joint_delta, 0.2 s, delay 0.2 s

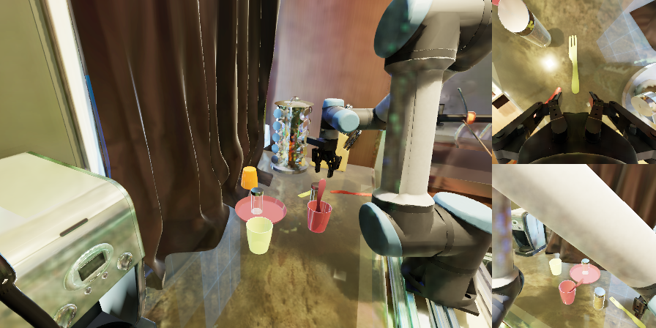R joints -240 -77 117 -130 -90 -121, 362 -361 79, 0 0 -100, 88 -48 0, 56. Camera 213 622 504, 44 -81 -39, -88 -48 1

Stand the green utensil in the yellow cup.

R500525515459500500487
